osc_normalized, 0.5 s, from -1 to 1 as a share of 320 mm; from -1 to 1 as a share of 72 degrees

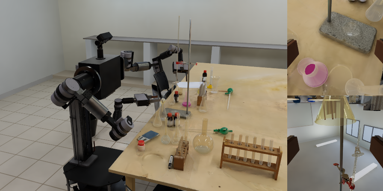R 410 90 177, 85 53 0, -53 85 0, 71. L 513 441 236, 25 -69 -68, -92 -39 7, 74. Camera 951 -1674 874, -32 88 -34, 94 35 0

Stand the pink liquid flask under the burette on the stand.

[0.000, 0.000, 0.000, 0.000, 0.000, 0.000, -0.92, 0.081, 0.162, -0.235, -0.070, -0.088, 0.039, -1.00]
